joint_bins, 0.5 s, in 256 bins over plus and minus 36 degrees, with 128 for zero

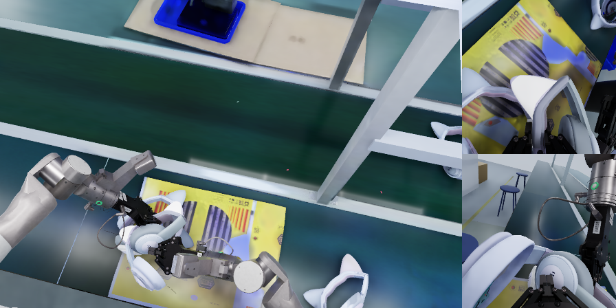R joints 12 11 -59 -108 -4 19 34, 216 250 175, 1 97 -24, 98 4 21, 0. L joints 14 94 4 -109 -64 42 -56, 298 273 146, -3 -64 -77, -70 -54 48, 14. Camera 105 25 1091, 41 10 -91, 23 -97 0

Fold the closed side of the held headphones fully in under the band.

141 138 152 83 146 171 148 0 125 130 132 127 126 127 130 0
